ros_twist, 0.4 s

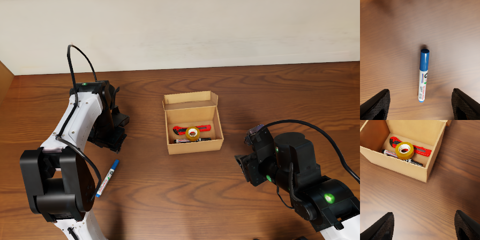R 261 -147 203, 63 31 -72, 44 -90 0, 54. L 341 269 102, -19 10 -98, -41 -91 -1, 55. Camera 43 31 792, 50 0 -87, -4 -100 -2

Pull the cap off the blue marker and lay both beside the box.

right_twist: {linear: {x: 0.000, y: 0.000, z: 0.000}, angular: {x: 0.00, y: 0.00, z: 0.00}}
right_gripper: {position: 0.054}
left_twist: {linear: {x: 0.001, y: 0.000, z: 0.000}, angular: {x: -0.01, y: -0.01, z: -0.01}}
left_gripper: {position: 0.054}
